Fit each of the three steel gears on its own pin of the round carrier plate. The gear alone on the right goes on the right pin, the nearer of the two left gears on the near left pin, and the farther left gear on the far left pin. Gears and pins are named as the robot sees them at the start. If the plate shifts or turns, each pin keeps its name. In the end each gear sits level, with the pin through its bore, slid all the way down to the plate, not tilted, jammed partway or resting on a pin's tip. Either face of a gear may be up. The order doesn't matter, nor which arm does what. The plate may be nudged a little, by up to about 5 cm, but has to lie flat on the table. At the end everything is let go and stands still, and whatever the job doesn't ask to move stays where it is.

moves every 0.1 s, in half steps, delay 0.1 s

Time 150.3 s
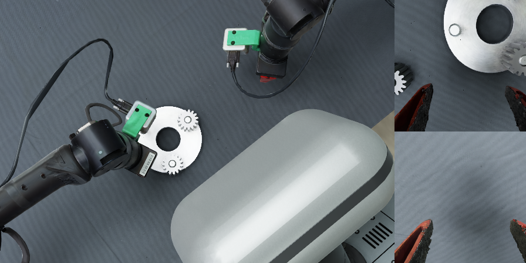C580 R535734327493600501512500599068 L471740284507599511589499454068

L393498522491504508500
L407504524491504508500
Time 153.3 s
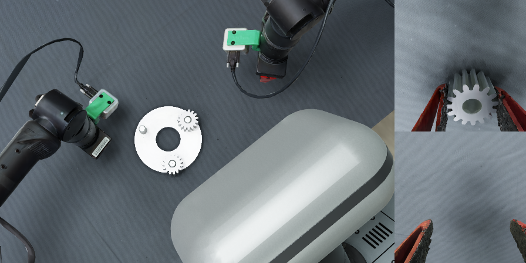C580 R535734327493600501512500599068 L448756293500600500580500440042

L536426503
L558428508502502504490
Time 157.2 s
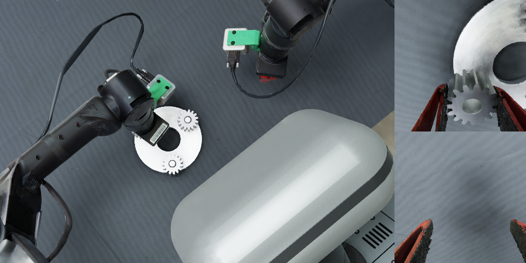C580 R535734327493600501512500599068 L474750298499600500580500440042

L503504500
L504504498
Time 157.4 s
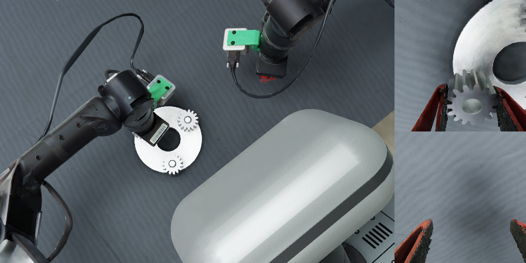C580 R535734327493600501512500599068 L475750298499600500580500440042

L502502497
hold
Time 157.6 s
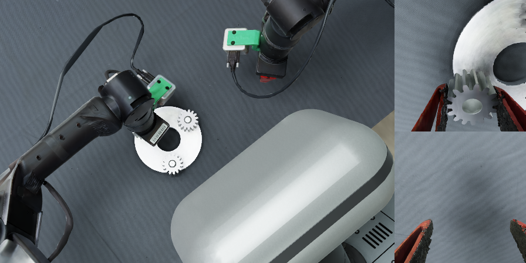C580 R535734327493600501512500599068 L475750298499600500580500440042

hold
L501508498
L500516500
L500520500
L500518500
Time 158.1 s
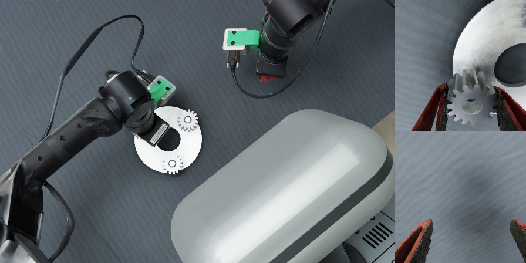C580 R535734327493600501512500599068 L475752298499600500580500440042

L503514500
L503512500
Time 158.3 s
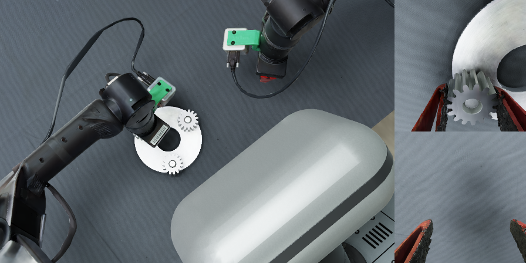C580 R535734327493600501512500599068 L475754298499600500580500440042

L503506500501500498527
L502502501501500498527
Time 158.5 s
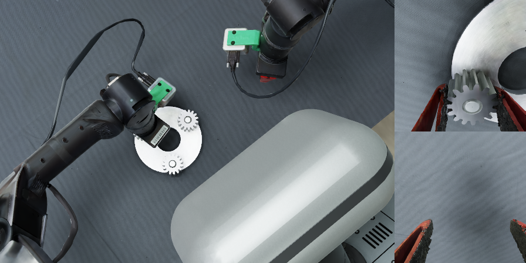C580 R535734327493600501512500599068 L475754298500600500580500440045

L498502499500500500520
L496502499
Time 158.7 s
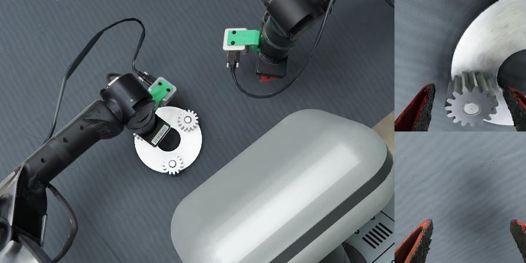C580 R535734327493600501512500599068 L475754299500600500580500440064

L496502499
hold
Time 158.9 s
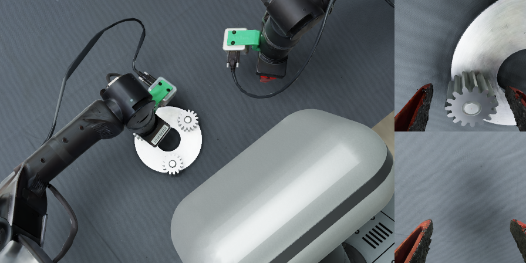C580 R535734327493600501512500599068 L475754299500600500580500440068

hold
L498492499
L498482499
L500462500
L498446503
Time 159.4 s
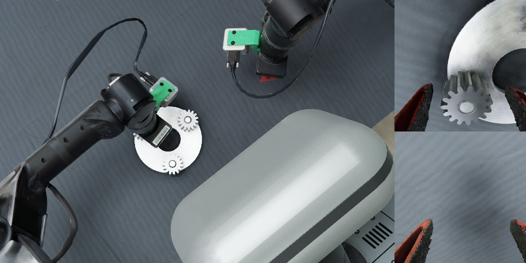C580 R535734327493600501512500599068 L476753298501600500579499439068

L496428502
L494418498
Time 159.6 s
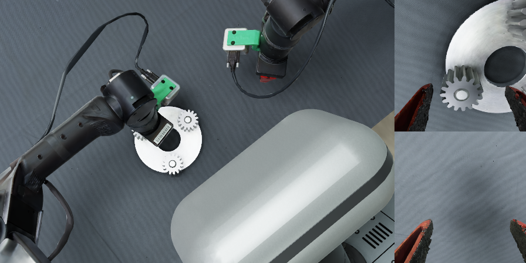C580 R535734327493600501512500599068 L477748298502600500579499439068

L495424496
L495434496
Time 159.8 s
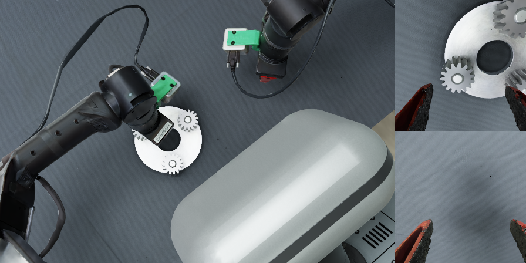C580 R535734327493600501512500599068 L478740297502600500579499439068

L497456498
L496470499
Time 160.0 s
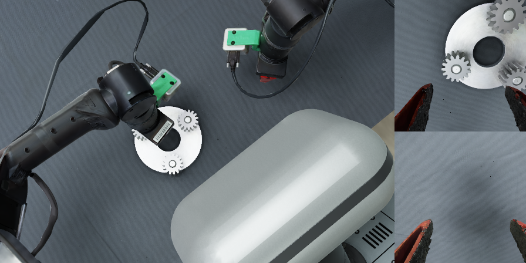C580 R535734327493600501512500599068 L478735297501600500579499439068

L496484499
L496492499
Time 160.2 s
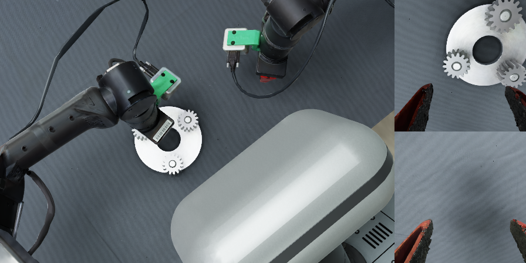C580 R535734327493600501512500599068 L478733297501600500579499439068

L496496499
L497498498
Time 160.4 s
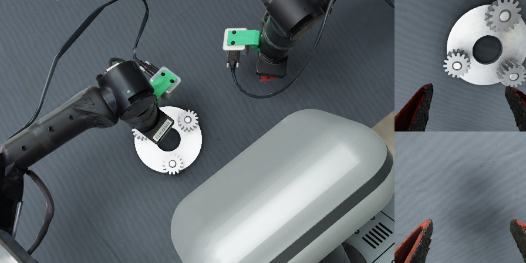C580 R535734327493600501512500599068 L478733297501600500579500439068

hold
hold
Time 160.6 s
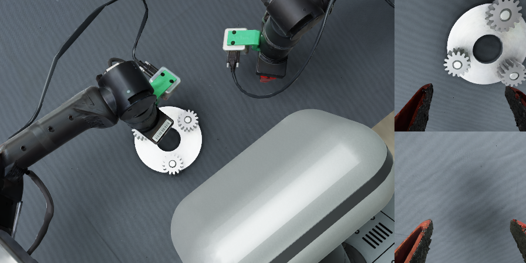C580 R535734327493600501512500599068 L478732297501600500579500439068

hold
hold
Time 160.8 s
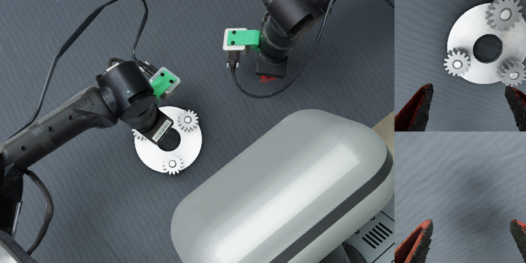C580 R535734327493600501512500599068 L477732297500600500579500439068

hold
hold
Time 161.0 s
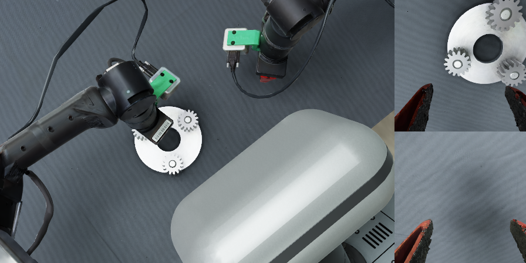C580 R535734327493600501512500599068 L477732297500600500579500439068

hold
hold
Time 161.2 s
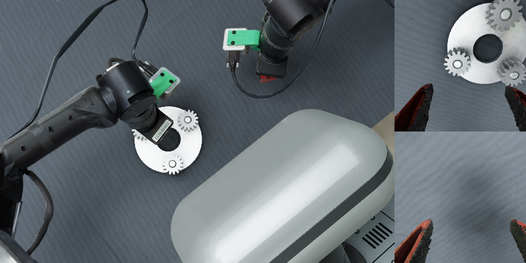C580 R535734327493600501512500599068 L477732297500600500579500439068

hold
hold
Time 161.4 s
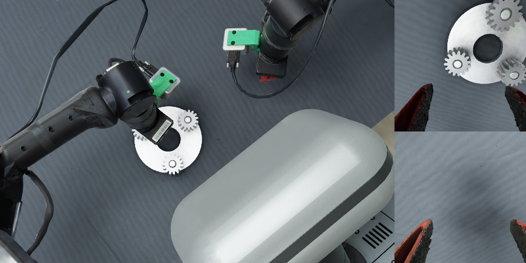C580 R535734327493600501511500599068 L477732297500600500579500439068

hold
hold
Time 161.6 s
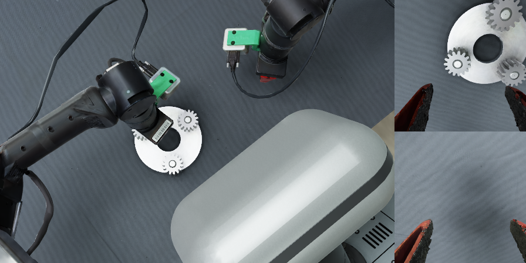C580 R535734327493600501511500599068 L477732297500600500579500439068

done
